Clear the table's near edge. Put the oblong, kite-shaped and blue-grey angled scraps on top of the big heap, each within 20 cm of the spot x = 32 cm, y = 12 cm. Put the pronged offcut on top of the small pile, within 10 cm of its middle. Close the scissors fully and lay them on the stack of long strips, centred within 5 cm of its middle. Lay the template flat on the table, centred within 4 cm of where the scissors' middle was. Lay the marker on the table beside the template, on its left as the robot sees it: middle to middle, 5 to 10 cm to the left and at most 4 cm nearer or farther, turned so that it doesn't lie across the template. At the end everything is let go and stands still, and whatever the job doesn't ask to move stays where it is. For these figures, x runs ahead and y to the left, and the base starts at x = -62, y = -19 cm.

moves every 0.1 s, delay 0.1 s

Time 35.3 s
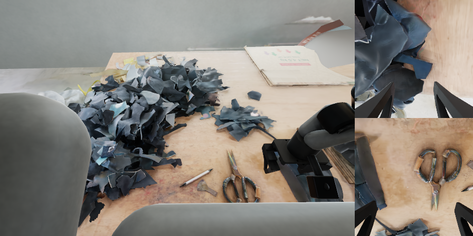C546 R573614305500600499400500500089e620518252 L399648302506594534484534408047e411526248

hold
L501505499
L501511499
L500514499
L499512500
L499509501
L498508502
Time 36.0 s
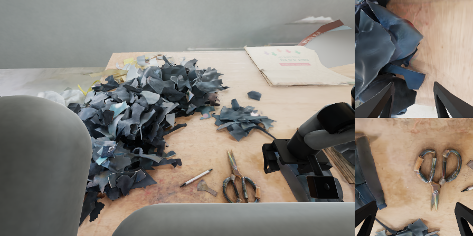C546 R573614305500600499400500500089e620518252 L400653300507594533485534407047e410530250

L498506503
L497504503
L497502503
L497502504
L497501503
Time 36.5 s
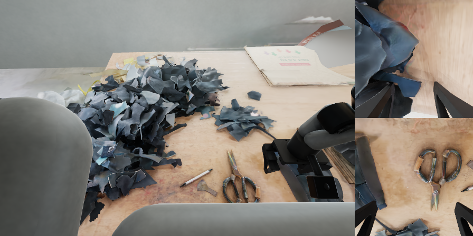C546 R573614305500600499400500500089e620518252 L400656300507594533485534407047e410533250

L497501503
L497501503500500501460
L496500503500500501460
L496502498498500501466
L497502497498500501476
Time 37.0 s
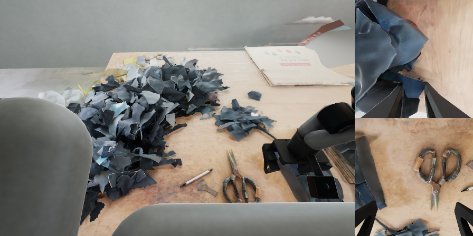C546 R573614305500600499400500500089e620518252 L400656302507593535485536408025e410533251

L499501499499500501476
L499501498499500501476
L499489498
L500476498
L500461493
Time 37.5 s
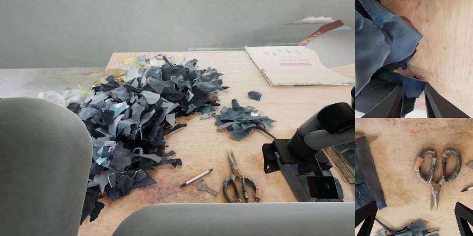C546 R573614305500600499400500500089e620518252 L400656300506594532485533407025e410532250

L498449495
L498464498
L498484501
L503495504
L504497503
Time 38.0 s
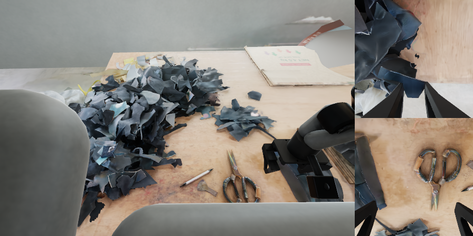C546 R573614305500600499400500500089e620518252 L398642298504594533484533407025e412520245

L503497503
L503497503
L503498502
L502498502
hold
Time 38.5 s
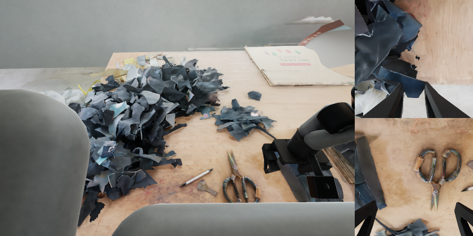C546 R573614305500600499400500500089e620518252 L398642298505594533484533407025e412520245

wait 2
L506492512500501501490
L512485524499503502490
L510485524500502502490
L505484528501502503490
L508485527500503504490
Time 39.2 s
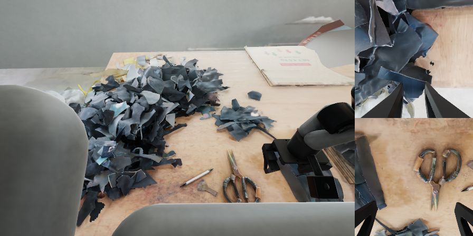C546 R573614305500600499400500500089e620518252 L403638304505595531481532407025e412518245

L515483534500504503490
L509486526501503502490
L507489525501502503490
L510490527500502504490
L517488535500504503490
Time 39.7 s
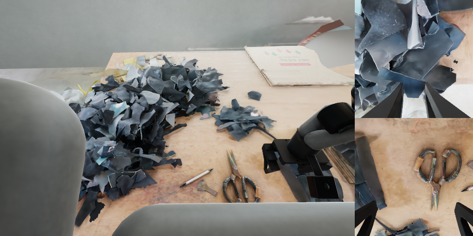C546 R572614305500600499400500500089e620518252 L408633316503596529476529407025e412518246

L511489527501503502490
L508492525500502503490
L511494528499503504490
L516493537500504503490
L509493527501502502490
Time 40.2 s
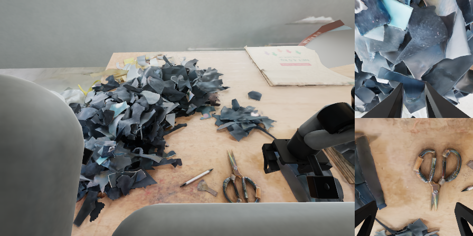C546 R572614305500600499400500500089e620518252 L416630329502596527469527409025e411522250

L507496525501502503490
L506498529500502505490
L511496538500503504490
L510496526501502502490
L507498524500502503490
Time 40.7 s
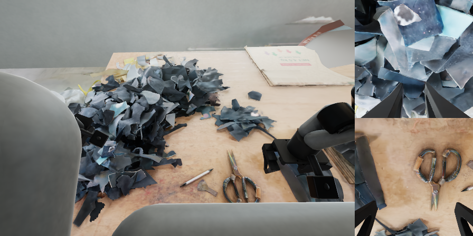C546 R573614305500600499400500500089e620518252 L423629343501596527463526411025e411529257

L508498529500502504490
L514497538500503503490
L511497526e502518513
L509498525500502503490e503519513
L509500526499502504490
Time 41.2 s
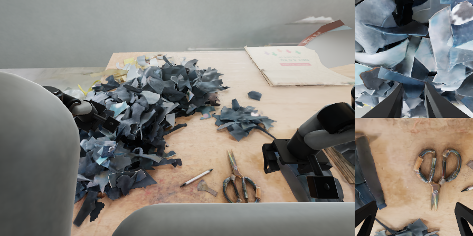C546 R573614305500600499400500500089e620518252 L428626358497596528458525412025e413537265

L519504530498504502490
L512501522
L508500523500502502490
L507502522499502503490
L508500525500502503490
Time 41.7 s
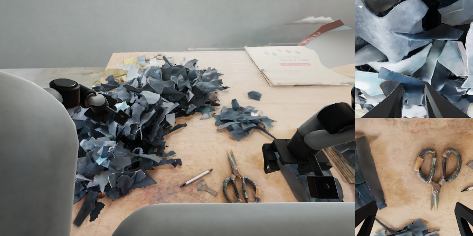C546 R572614305500600499400500500089e620518252 L434629368495597525453520414025e417546273

L511498522
L505498515
L501502510
L499506507500500502490
L498507505
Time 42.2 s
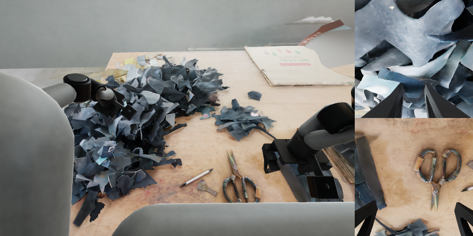C546 R572614305500600499400500500089e620518252 L438630375494597526450519415025e421550279

L499506504
L497505503
L497504504
L497504504
L498505503
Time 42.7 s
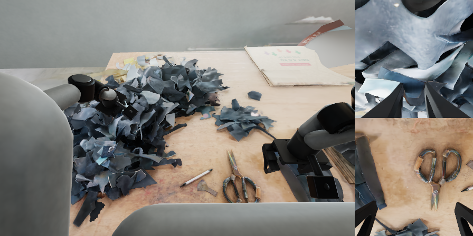C546 R572614305500600499400500500089e620518252 L438632377493596526450519416025e423552281

L498505502
L497503501500500500516
L497501502500500500516
L496500502501499500514
L496500501
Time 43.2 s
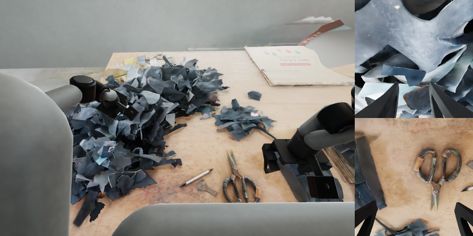C546 R572614305500600499400500500089e620518252 L439633378494596525449519416037e424553282

L496500501
L497500501
L498499501
L497499500
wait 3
L500485495
L500471490
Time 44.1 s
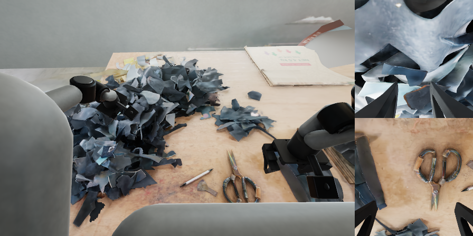C546 R572614305500600499400500500089e620518252 L439633378494596526450520416038e424553282

L497473476497506503500
L494480468496511506500
L494491472495509505500
L494497471495509504507
L496502465494512504507
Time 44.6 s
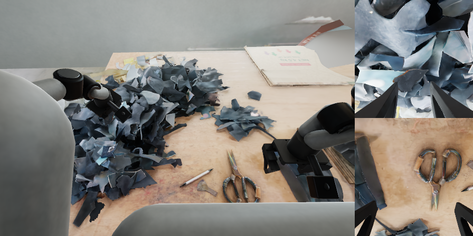C546 R572614305500600499400500500089e620518252 L436624368491597524441514420039e417543274

L496503465495512504505
L493500468496512505505
L494500465495514506500
L496501468495512505500
L495500469496511505500
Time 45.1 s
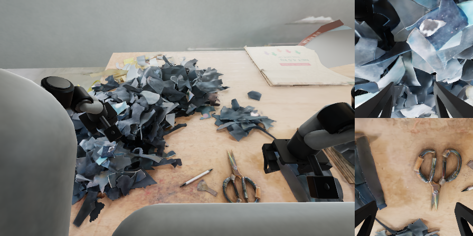C546 R572614305500600499400500500089e620518252 L434627351488598517425502433047e414537267

L495500466496513505500
L496500467495512504500
L494500467495512505507
L495500465495513505507
L497501467495512504505
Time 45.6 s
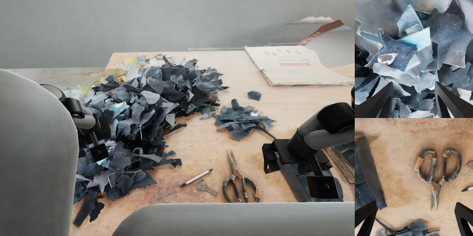C546 R572614305500600499400500500089e620518252 L431627335483598513414492450051e412530260

L494501467495511505505
L495500465495513505505
L497501466495512504500
L495502468495512505500
L495505465494514505500
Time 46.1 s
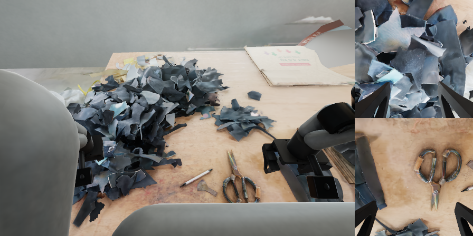C546 R572614305500600499400500500089e620518252 L429629320477597510407481469057e412525254

L498506469495511504500
L497510471495511504506
L498515468494514505506
L500514471493511504500
L502516476494510503500
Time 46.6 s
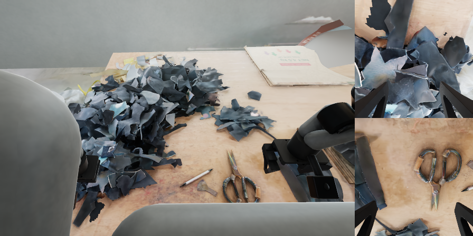C546 R572614305500600499400500500089e620518252 L426633307470595508405471491062e412523250

L501517480495511504500
L502519478495511503500
L506514482495507501500
L505510489497505501500
L504510492497506502500
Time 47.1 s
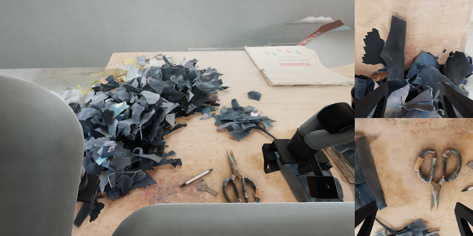C546 R572614305500600499400500500089e620518252 L425640299466594507406466506062e411525251

L503511490497506502500
L503510490497504501500
L502508492498503501500
L501506494498503501500
L500506493498502501500
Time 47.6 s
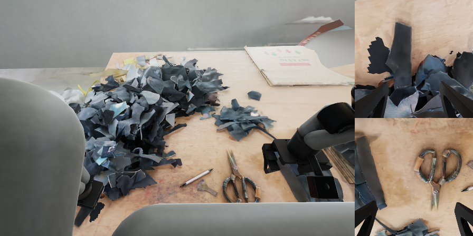C546 R572614305500600499400500500089e620518252 L426644297465593508408464514062e411529252

L499506493497502501500
L500506493497503501500
L500505493498503501500
L500503494
L500502494
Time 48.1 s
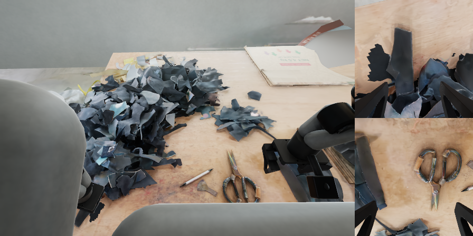C546 R572614305500600499400500500089e620518252 L426646296464593508409463518062e411530253

L500500497
L500500497
L500500497
L501500497
L500500497
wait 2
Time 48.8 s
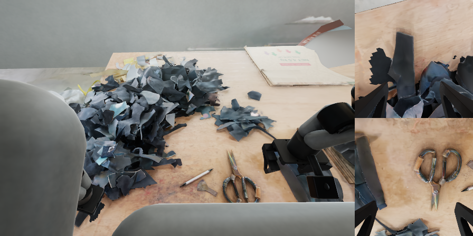C546 R572614305500600499400500500089e620518252 L426647295464593507409463518062e411531253

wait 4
L500506500
L500512499
L501514498500499500500
L502513500
L502511501
L500510502
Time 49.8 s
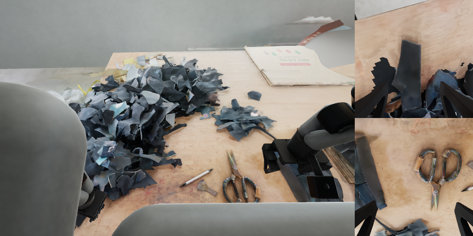C546 R572614305500600499400500500089e620518252 L426652294464593506409464519062e411534254

L500507503
L499505503
L500503503
L500502503
L500502503
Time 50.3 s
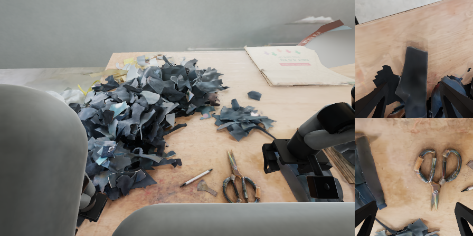C546 R572614305500600499400500500089e620518252 L426655293464593505409464519062e411537255

L499501504
L499500504501499501460
L500499504501499500460
L500499504501500500460
L501499503501500499463
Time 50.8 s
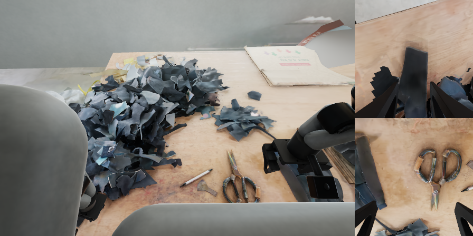C546 R572614305500600499400500500089e620518252 L426656293463593505409462519038e411537255

L501499503501500500463
L501499502501499500463
L501492502
L501485502
L501475500
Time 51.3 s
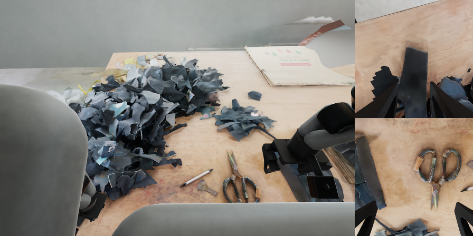C546 R572614305500600499400500500089e620518252 L426656293463593505409463518038e411537255

L498468499
L496464496
L496465492
L498478493
L498490496
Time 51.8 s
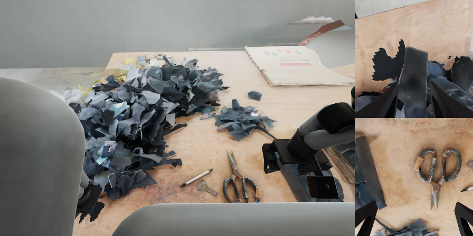C546 R572614305500600499400500500089e620518252 L426642294464593507409463517038e411527251

L499498495
L501499495
L501499495
L501499495
L501499496
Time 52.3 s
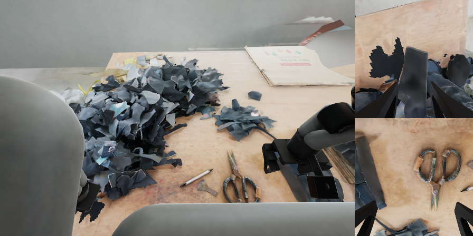C546 R572614305500600499400500500089e620518252 L426640294463593507409462517038e411525250

L500499498
L499499499
hold
hold
L504493513501499498490
L508487526502497496490
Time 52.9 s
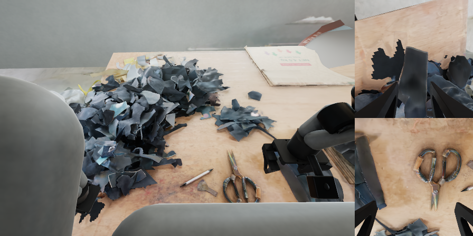C546 R572614305500600499400500500089e620518252 L426640293463593506409463518038e411525250

L506487529504498497490
L506488531505498498490
L507488530503497497490
L509486538504496496490
L505489529504498498490
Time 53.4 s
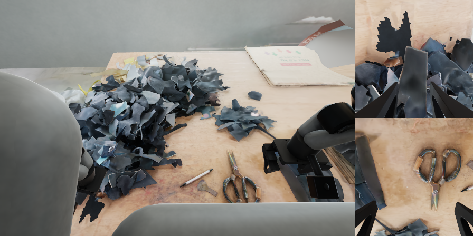C546 R572614305500600499400500500089e620518252 L431636303469595506406468513038e411526252

L506491527503498498490
L508491530503497496490
L510488540505496496490
L507490528503498497490
L508493526502498497490
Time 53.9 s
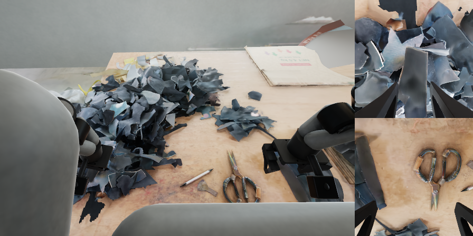C546 R572614305500600499400500500089e620518252 L435630319474596511404473505038e412529258

L509494532503497496490
L511491542505496496490
L508493527503498497490
L508495526503498497490
L510496532503497496490
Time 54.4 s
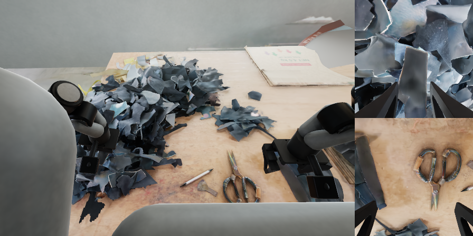C546 R572614305500600499400500500089e620518252 L438628331478597513402478500038e413533264

L512495542505496496490
L510496526503498497490
L510497525503498497490
L510497532503497496490
L512495542504496495490
